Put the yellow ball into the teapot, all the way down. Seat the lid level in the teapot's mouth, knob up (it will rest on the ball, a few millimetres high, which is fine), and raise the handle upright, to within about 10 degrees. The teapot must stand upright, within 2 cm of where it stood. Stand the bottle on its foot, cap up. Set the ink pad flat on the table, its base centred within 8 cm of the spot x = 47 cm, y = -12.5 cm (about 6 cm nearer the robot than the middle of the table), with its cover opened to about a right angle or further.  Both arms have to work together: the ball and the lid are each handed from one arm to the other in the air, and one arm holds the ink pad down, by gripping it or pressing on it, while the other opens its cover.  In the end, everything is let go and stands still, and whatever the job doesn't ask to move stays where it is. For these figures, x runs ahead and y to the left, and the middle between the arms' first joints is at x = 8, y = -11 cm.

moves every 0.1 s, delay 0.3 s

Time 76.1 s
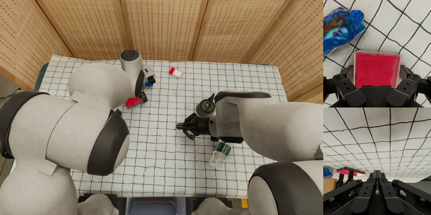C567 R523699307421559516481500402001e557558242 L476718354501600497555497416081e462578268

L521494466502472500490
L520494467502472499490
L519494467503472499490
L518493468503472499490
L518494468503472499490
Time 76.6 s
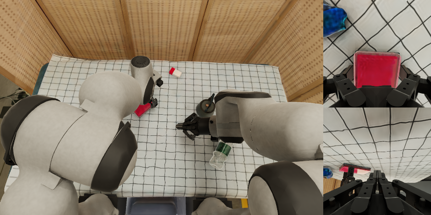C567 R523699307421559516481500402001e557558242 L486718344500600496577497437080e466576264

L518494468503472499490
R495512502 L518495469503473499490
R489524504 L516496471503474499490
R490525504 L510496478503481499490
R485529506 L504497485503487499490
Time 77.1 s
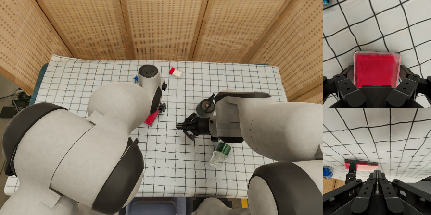C567 R523699307421559515481500402001e556559243 L494718334501600496593498464080e469574258

R483529507 L499498491503492499490
R485524507 L497498494503495499490
R485522507 L496498494503496499490
R487519507 L496498494503496499490
R488517508 L496498494503496499490
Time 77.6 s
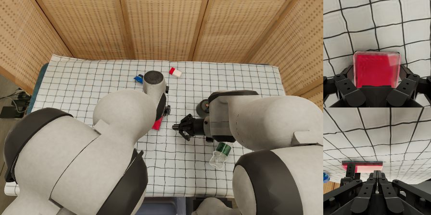C567 R517705308421560515480498402001e552561248 L497718330501600497597498477080e471573255

R490515507 L497498494503496499490
R491514506 L497498494502497500490
R492514506 L498499495
R492513506503501501499 L499499497
R492513506503501501499
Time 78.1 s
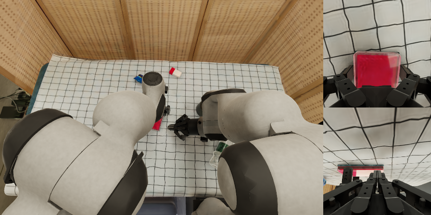C567 R513709309421560514481498402001e549564252 L497718329502600499598498480080e471572254

R492513505 L500498501
R494512504 L500498502
R497510504 L501498502
R499509504 L501498502
R500508505 L501498502
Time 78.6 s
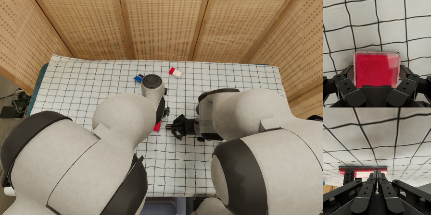C567 R510710309421560515480498402001e547565254 L496718328502600499598498481080e471572253

R500507505 L501498502
R500507504 L501499502
R499506503 L501499502
R499505502 L501499502
R499502501 L501499502
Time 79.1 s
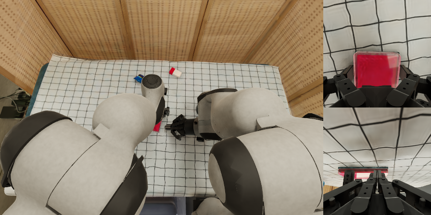C567 R510712310421560516480499402001e546566255 L496718328502600499598498481080e471572253

L501499502
L501499502
R500498500
R500498500
R501498500
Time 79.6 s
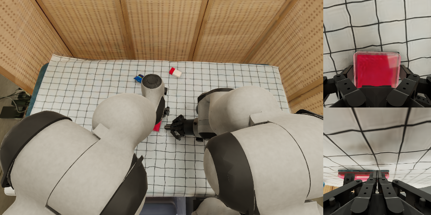C567 R510713310421559516480500402001e545567257 L496718328502600499598498481080e471571253

R501498500
R501498500
R501498500
R500498499
R500498499
R500498499
R500498499
R500498499
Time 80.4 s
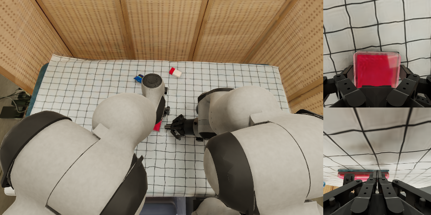C567 R510713311421559516480500402001e545567257 L497717329502600499598498481080e471571253

R500498499
hold
hold
R500500498
R500500498
R500500498
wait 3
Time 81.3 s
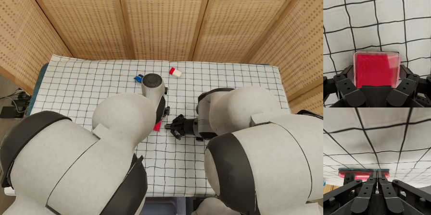C567 R510713311421559517480500402001e546567256 L496717329502600499598498481080e471571253

hold
R495501499499501500499 L501498500498500493490
R490501498499503500499 L501495500497500486490
R488501499499504500499 L500491500495499478490
R487501500500503500499 L499488499494498473490
R484501503 L498487498494498472490
R482502505 L498487498494499471490
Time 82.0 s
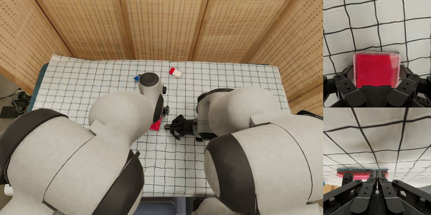C567 R508712310421558517479500402001e545567256 L496717329510599496597489480080e467571256

R479502507 L500488498495499473490
R479503509 L501490498495499476490
R484503509 L504492498497499483490
R487505509500502497499 L506494499498498487490
R489506509499502497499 L508495499499498490490
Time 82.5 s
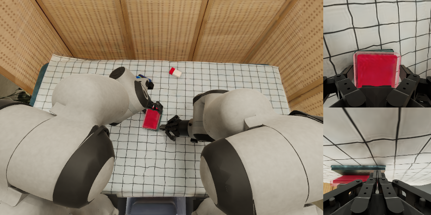C567 R502712310420557518478500402001e543567255 L493714329542590488588456483080e456569261

R491507508499502498499 L509497499500498493490
R493508507 L508499499500498495490
R496510507 L507500500500498497490
R498512507 L507500500500498497490
R498513507 L506500500500497497490
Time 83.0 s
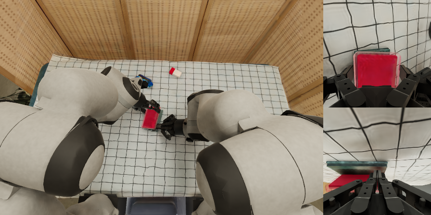C567 R498711311420557518478500402001e542567255 L493712329551585486583447483080e452569262

R498515506 L504501500
R498516506 L502501499
R498516506 L500502499
R497517507 L499502499
R497517507
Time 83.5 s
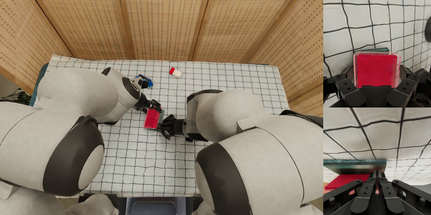C567 R498712311420557518477500403001e541567255 L495711329554583487582445485080e452570263

R497516507
R497514506
R498513506
R498511506
R498511506
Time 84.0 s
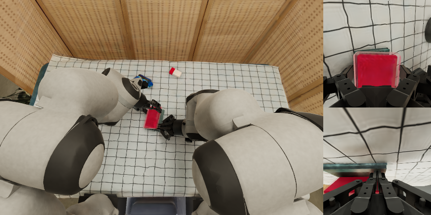C567 R497714311420558518477499403001e540568256 L495712329554583487582444485080e452570263

R498511506
R498511506
R499511505
R499511505
R500511505
R500510505
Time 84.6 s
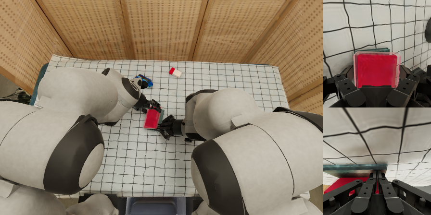C567 R497714311420558518477499403001e540568257 L494712329554583487582444485080e452570263

R500510505 L500500499503502509514
R500510505 L500501499505503516506
R501511504 L499500499507503523506
R502510503 L498499499508503527500
R503510501 L497497499508501528500
R503510501 L496496500508500528500
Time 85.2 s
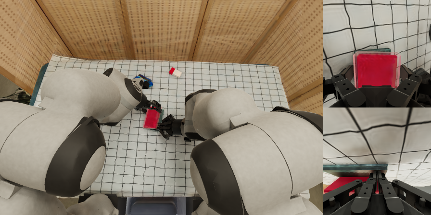C567 R496714312420557519477500403001e540569257 L495713329545588488586453481085e455570261

R503510501 L495499501507499525500
R503510501 L494502502507499522500
R503510501 L490500503505498513500
R503510501 L485498506503498506500
R503510501 L479492508502498501500
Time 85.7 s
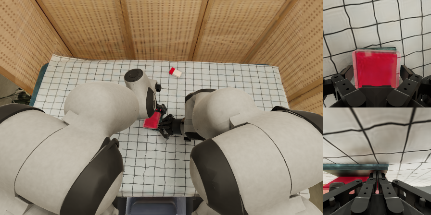C567 R496714312420557519477500403001e540569257 L495715328515599495596484476085e462569257

R503510501 L475486510501498499500
R503510501 L473479510501499498500
R503510500 L472474508500500497500
R504510498 L467473507499500496500
R505510497 L463473506499500495500
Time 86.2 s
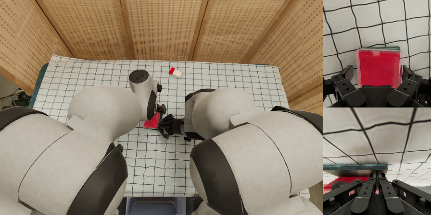C567 R496714313420557519477500403001e540569257 L492713330512599497597488477085e462568255

R505510497 L460478506499500497500
R505510497 L461483504
R505510497 L470487501
R505510497 L476491500
R505510497 L480493500
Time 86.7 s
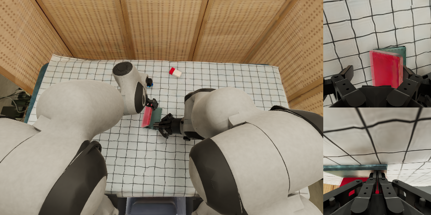C567 R496714313420557519477500403001e539569258 L481706334516599498596484477085e455565253

R505510497 L482494500
R505510497 L485495499
R505510497 L486495499
R505510497 L486495499
R505510497 L485494500
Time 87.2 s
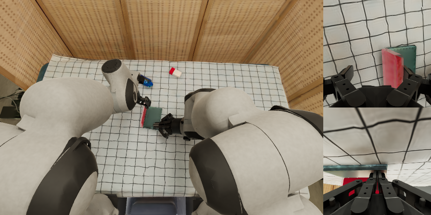C567 R496714313420557519477500403001e539569258 L475705335517599498596483477085e453564253

R505510497 L484494500
R505510497 L485494500
R505510497 L488494499
R505510497 L491494498
R505510497 L493494498
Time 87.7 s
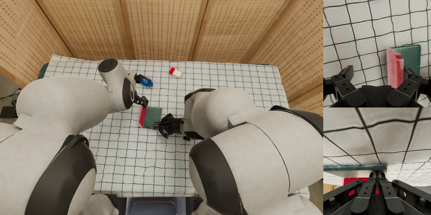C567 R496714313420557519477500403001e539569258 L472705335517599498596483477085e452564253

R505510497 L494494498
R505510497 L494495498
R505510497 L495496499
R505510497 L497498499
R505510497
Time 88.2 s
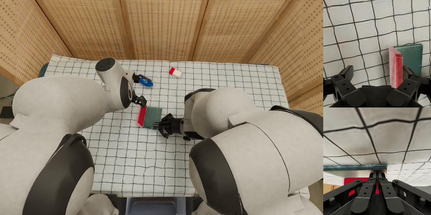C567 R496714313420557519477500403001e539569258 L470704335517598497596483477085e451563253

R505510497
R505510497
R505510497
R505510497
R505510497
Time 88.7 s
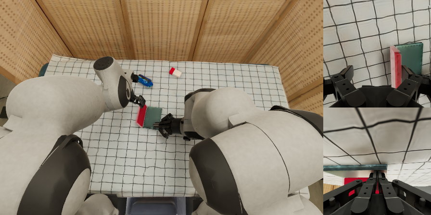C567 R496714313420557519477500403001e540569258 L469704335517599496596483477085e450563252

R506504497499500498540 L507500500
R506497497499500498540 L513499499
R514487495499500498540 L515487499
R521476492499499498540 L515475499
R531467489499498498540 L512469500
R539458487499498499540 L508467500
R542452487500498500540 L504470500
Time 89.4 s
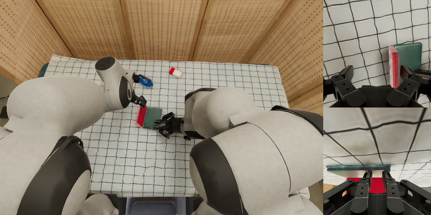C567 R497714314421559519477501403029e541568256 L471702334516599496596484476085e450562251

R543451485501494499540 L502480500
R542452483502490497531 L502490499
R537456483502488497523 L503497499
R537459482502486495515 L503500498
R538462481502484494507 L503501498
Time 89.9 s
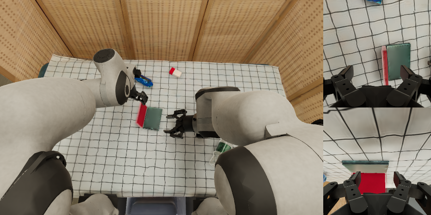C567 R512704312423562514485502401070e550562249 L473693335517599497596483476085e446559246

R531469482501486495500 L503501499
R533472481502485495500 L503500499
R536475479502483495500
R528480481501486497500
R532481482501485497500
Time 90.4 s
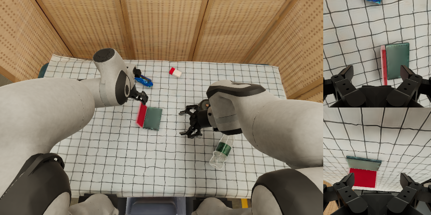C567 R526695309428569502504507400085e558557239 L473693334517599496596483477085e446559245

R535484482501482496500
R527486484500485497500
R532487485501484496500
R536489483502481495500
R529490484501484497500
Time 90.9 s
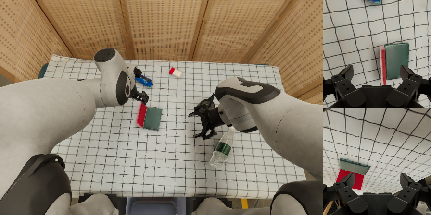C567 R539692305435575489525508404085e562556235 L473693334516599496596483477085e446559245

R533490484502483496500
R537491483502481495500
R530491484501485497500
R534492484501483496500
R538493482502481495500
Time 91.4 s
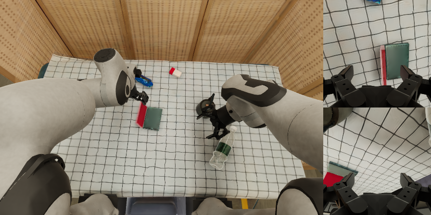C567 R551692302445581479545508411085e563556234 L473693334516599496596483477085e446559245

R531494484501484496500
R534496483501483496500
R537497483501482495500
R532497484501485496500
R531499485501486496500
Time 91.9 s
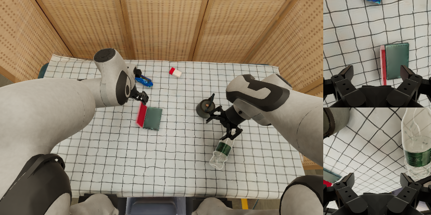C567 R563692300456585472562506422085e565556234 L473693334516599496596483477085e446559245

R529501486501487496500
R528502486501487496500
R526502488501488496500
R520502490501492497500
R517502491500493497500
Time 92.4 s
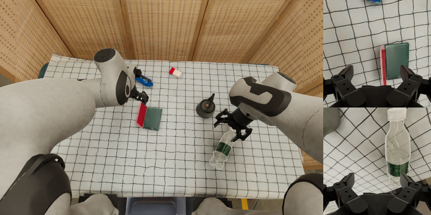C567 R573693296467588467576504435085e565556234 L473693334516599496596483477085e446559245

R516502491500494497500
R516502491500494497500
R516501492501494497500
R516501492501495498500
R516501491501495498500
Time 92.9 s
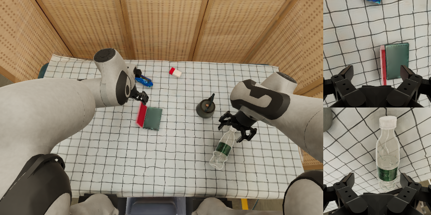C567 R578694295473590465581502442085e566556234 L473693334516599496596483477085e446559245

R514501491500496498500
R511501492500497499500
R508500492
R507499493
R506499493
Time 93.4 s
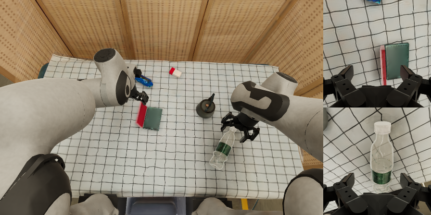C567 R582695295476590464584501446085e566556235 L473693334516599496596483477085e446559245

R506499493
R505499494
R503499495
R500499496
R498498497
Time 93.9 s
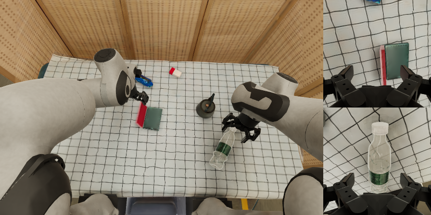C567 R583695294477590464585500447085e566556235 L474693334516599496596483477085e446559245

R497498498
R497498499
R498498499
R498498500
hold
